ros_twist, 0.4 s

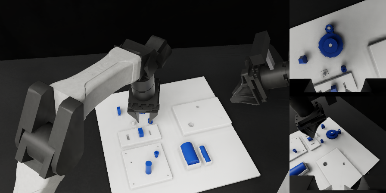R 360 -300 132, 41 71 -57, 87 -50 0, 24. L 368 -55 63, 28 -8 -96, -22 -98 2, 29. Camera -126 4 706, 67 -8 -74, -13 -99 0

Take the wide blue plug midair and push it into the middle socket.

right_twist: {linear: {x: 0.000, y: 0.000, z: 0.000}, angular: {x: 0.00, y: 0.00, z: 0.00}}
right_gripper: {position: 0.024}
left_twist: {linear: {x: 0.037, y: -0.028, z: -0.040}, angular: {x: -0.06, y: -0.13, z: -0.70}}
left_gripper: {position: 0.028}
